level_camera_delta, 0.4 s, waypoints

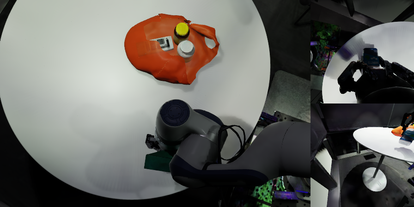R 35 1412 109, -2 98 -19, -98 2 18, 59. Camera 1494, 0 98 18, 100 0 0

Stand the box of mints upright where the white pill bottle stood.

R512503526549502492460
